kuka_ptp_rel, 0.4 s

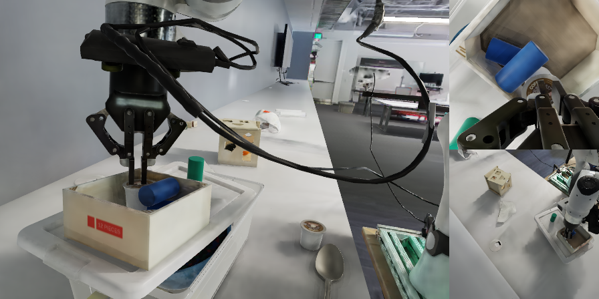R joints 8 13 18 -102 1 116 81, 566 278 180, -3 11 -99, 82 57 4, 13. Camera 354 611 341, 24 -93 -29, -96 -27 7

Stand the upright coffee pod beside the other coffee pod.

PTP_REL {A1 0.52, A2 -0.56, A3 -0.02, A4 -0.88, A5 0.11, A6 0.72, A7 0.38}
GRIP(21.6)
